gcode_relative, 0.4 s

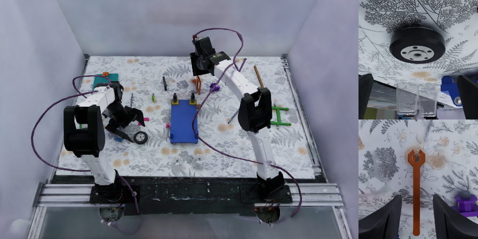R 547 -51 131, 68 17 -71, 24 -97 0, 32. L 257 237 57, -15 -22 -96, 85 -52 -1, 87. Camera -194 36 937, 50 1 -86, 0 -100 -1

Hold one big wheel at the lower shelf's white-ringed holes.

T1 G91 G1 X0.1 Y-0.2 Z0.3 A0.0 B0.0 C0.0 S33.4
T2 G91 G1 X-1.5 Y-0.1 Z-16.5 A0.0 B0.0 C0.0 S88.1
